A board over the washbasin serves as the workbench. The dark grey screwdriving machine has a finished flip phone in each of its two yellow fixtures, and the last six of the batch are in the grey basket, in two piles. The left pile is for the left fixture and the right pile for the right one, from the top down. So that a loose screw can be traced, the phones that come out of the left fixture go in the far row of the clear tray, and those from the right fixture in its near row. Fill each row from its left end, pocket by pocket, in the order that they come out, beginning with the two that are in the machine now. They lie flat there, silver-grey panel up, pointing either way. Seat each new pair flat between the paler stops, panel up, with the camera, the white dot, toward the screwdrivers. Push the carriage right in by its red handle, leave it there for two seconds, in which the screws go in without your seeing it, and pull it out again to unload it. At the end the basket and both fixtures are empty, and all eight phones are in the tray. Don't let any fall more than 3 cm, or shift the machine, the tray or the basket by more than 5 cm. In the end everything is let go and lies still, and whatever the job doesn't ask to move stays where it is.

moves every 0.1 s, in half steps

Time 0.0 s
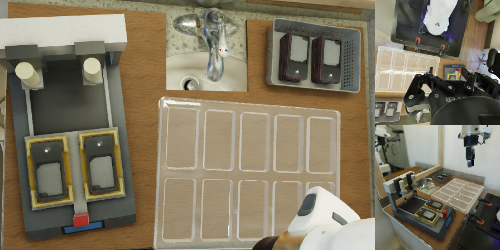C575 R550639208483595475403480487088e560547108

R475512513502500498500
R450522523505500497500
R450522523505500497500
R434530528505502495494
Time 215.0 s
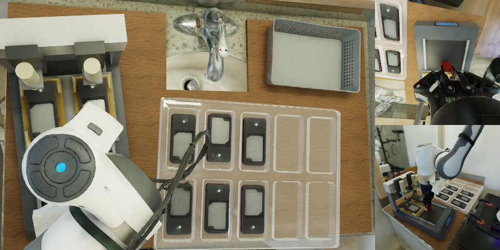C575 R495692248500600501401500486027e554551178

R493502541
R493502537
R494502536
R494502534
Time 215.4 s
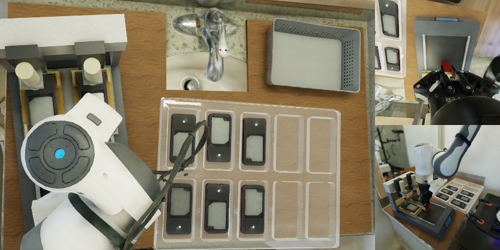C575 R495692251499600501401500486027e554553181

R494502534
R494502534
R495502530
R494502525
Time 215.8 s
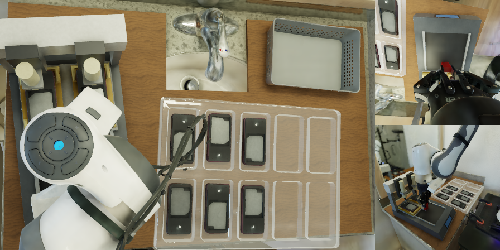C575 R495692253499600501401500486027e555553182

R495502521
R496502519
R496502518
R496502518
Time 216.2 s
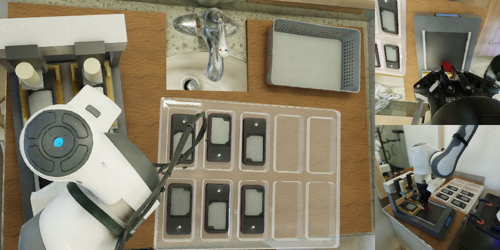C575 R494692254500600501401500486027e555554182

R496502516
R497502512
R498502510
R496502509
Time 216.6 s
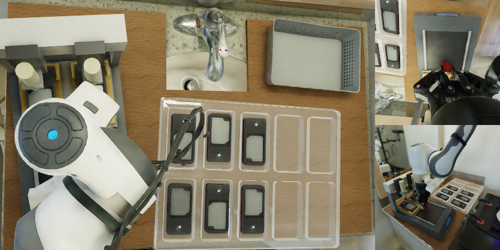C575 R494692254501600499401501487027e554554183

R496502509
R496502509
R496502509
R496502509
R496502509
R496502509
R496502509
R496502509
R496502509
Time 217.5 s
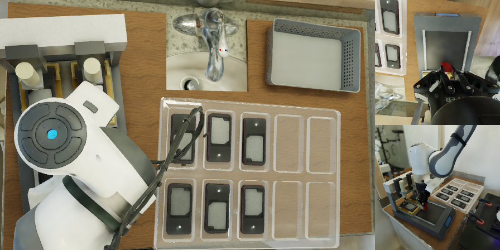C575 R494692254501600499401501487027e554554183

R496502509
R496502509
R496502509
R496502509
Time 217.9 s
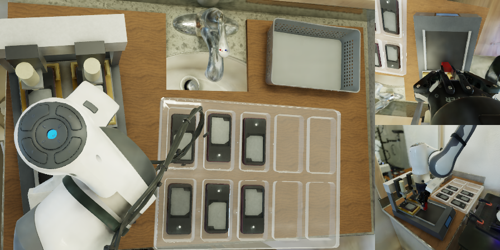C575 R494692254501600499401501487027e554554183

R496502509
R496502509
R496502509
R496502509
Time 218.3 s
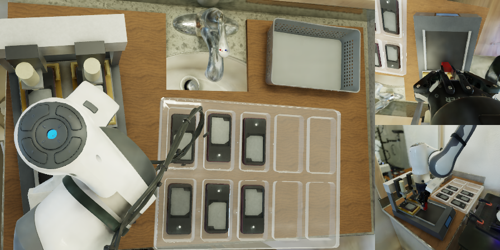C575 R494692254501600499401501487027e554554183

R496502509
R496502509
R496502509
R496502509
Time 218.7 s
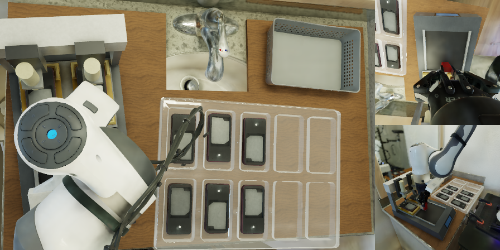C575 R494692254501600499401501487027e554554183

R496502509
R496502509
R496502509
R496502509
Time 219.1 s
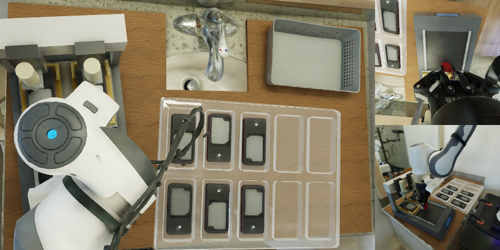C575 R494692254501600499401501487027e554554183

R496502509
R496502509
R500502482
R505502452
R508502422
R512502394
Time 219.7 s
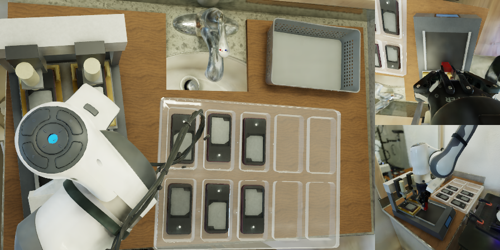C575 R495692252501600500401501487027e554553181

R514502374
R517502362
R518502358
R514502376
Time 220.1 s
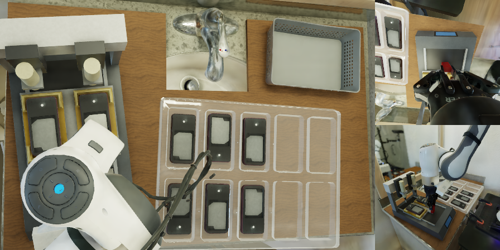C575 R496692240501600499401501487027e552549173

R513502388
R512502402
R509500414
R509500426
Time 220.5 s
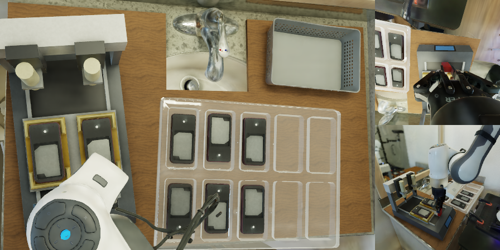C575 R498692227501600498401500487027e548545162

R508500438
R505500450
R505500460
R504500466
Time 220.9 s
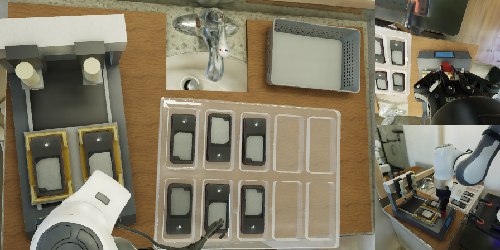C575 R499692221501600497401500487027e545544156

R504500466
R503500470
R503500470
R503500470506498501490
